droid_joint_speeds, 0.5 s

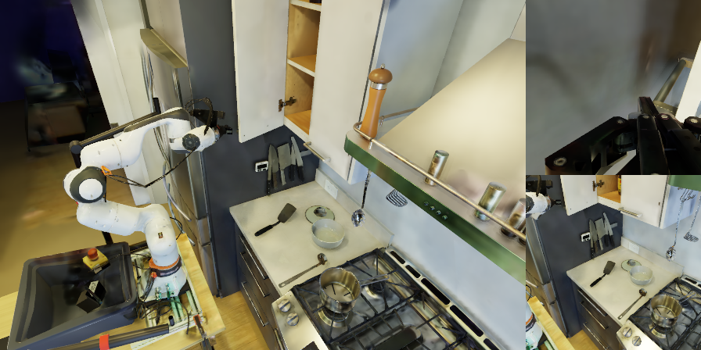R joints -1 -51 27 -145 93 148 100, 425 299 591, 67 69 -29, 72 -69 2, 0. Camera -19 -980 1290, 36 72 -59, 89 -45 0

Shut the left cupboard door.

[-0.04, 0.23, 0.08, 0.17, 0.09, 0.09, -0.12, 1.00]
